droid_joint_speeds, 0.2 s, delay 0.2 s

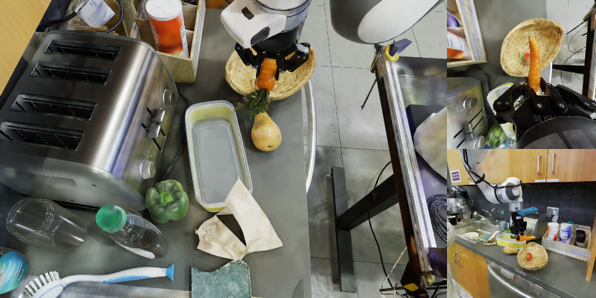R joints 3 -9 -7 -147 -16 136 -76, 430 -58 140, -3 -16 -99, -99 13 1, 34. Camera 485 368 609, 4 -46 -89, -100 -8 0

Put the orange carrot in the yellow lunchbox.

[0.12, 0.30, 0.10, 0.36, 0.48, 0.03, -0.69, 1.00]
